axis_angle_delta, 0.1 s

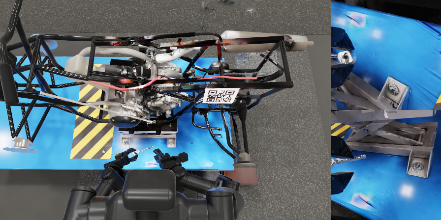R 294 4 153, 41 40 -82, -86 -15 -50, 27. L 304 145 108, 37 -38 -85, 91 35 23, 28. Camera 70 -50 1626, 33 0 -94, 0 -100 0

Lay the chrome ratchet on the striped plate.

right position: -0.8 -4.0 1.7; rotation: -0.73 0.25 -0.64 0.4; gripper: 2.8
left position: -0.4 6.4 -0.1; rotation: -0.24 0.38 0.90 14.4; gripper: 0.0
